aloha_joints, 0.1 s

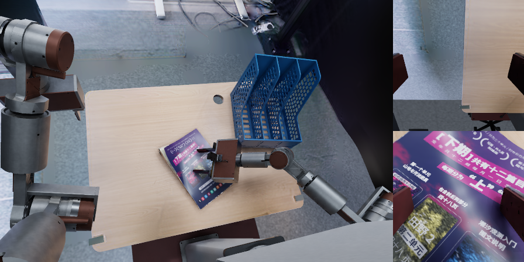R joints 105 -84 -125 -68 57 44 -61, 360 1 24, 28 71 -65, 93 -37 0, 76. L joints -115 -87 104 -108 -11 131 -21, 476 418 264, 2 0 -100, 1 -100 0, 84. Camera 134 250 923, 35 -27 -90, -21 -96 20
[-2.016, -1.526, 1.821, -1.890, -0.198, 2.290, -0.359, 1.00, 1.838, -1.458, -2.178, -1.195, 1.001, 0.769, -1.066, 0.90]

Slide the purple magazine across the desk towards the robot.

[-2.016, -1.526, 1.821, -1.890, -0.198, 2.290, -0.359, 1.00, 1.840, -1.460, -2.183, -1.174, 1.015, 0.755, -1.083, 0.89]
